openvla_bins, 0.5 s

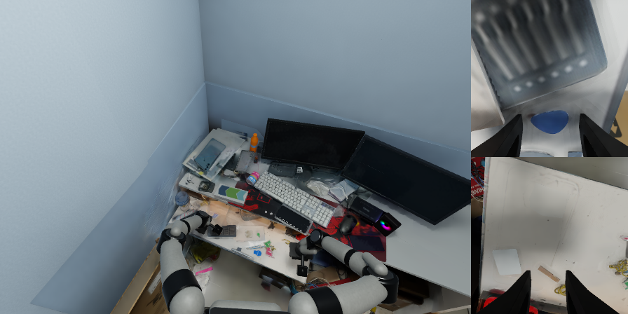R 298 485 1127, -3 65 76, -99 -12 7, 26. L -190 397 1295, -20 59 78, -40 68 -61, 44. Camera 1259, 3 -65 -76

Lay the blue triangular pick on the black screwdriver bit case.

128 128 128 128 128 128 77 128 128 129 127 128 126 100
